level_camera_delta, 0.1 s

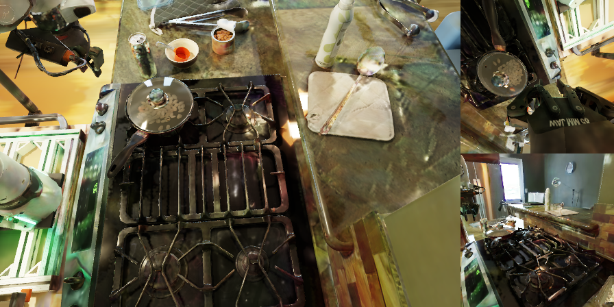R -370 597 558, 2 100 5, -94 0 35, 41. Camera 798, 0 89 46, 100 0 0

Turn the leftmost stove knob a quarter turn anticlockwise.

R500501499500500500501
